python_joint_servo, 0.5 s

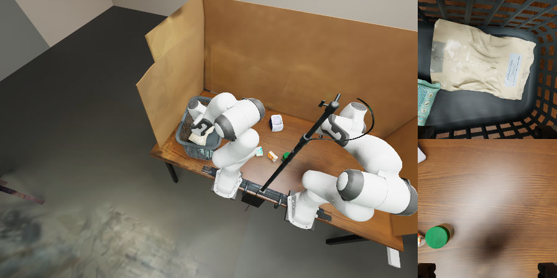R joints 0 -38 1 -158 -1 120 45, 331 -249 343, 0 -3 -100, 2 -100 3, 78. L joints 43 -15 12 -163 -23 149 22, 230 534 216, 25 -11 -96, 96 15 23, 77. Camera -515 193 1300, 50 20 -84, 37 -93 0
right.servo_j([0.002, -0.661, 0.012, -2.766, -0.020, 2.102, 0.785])
right.gripper.move(0.078)
left.servo_j([0.747, -0.268, 0.215, -2.843, -0.409, 2.597, 0.377])
left.gripper.move(0.077)

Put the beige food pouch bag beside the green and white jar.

left.servo_j([0.825, -0.065, 0.157, -2.752, -1.034, 2.740, 1.007])
left.gripper.move(0.078)
